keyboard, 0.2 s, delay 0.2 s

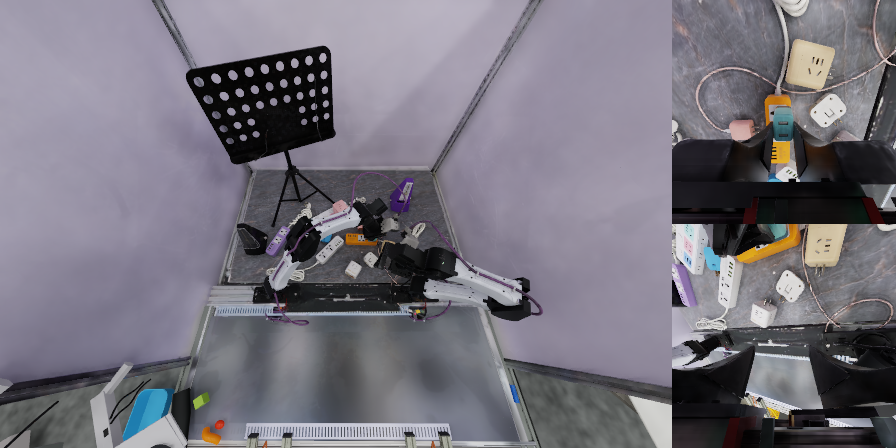R 193 769 229, -28 86 42, 90 39 -20, 87. L 169 860 405, 49 87 -2, -4 0 -100, 26. Camera 941, -1 88 48, 100 1 0

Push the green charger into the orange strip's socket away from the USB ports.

L> d1 x14
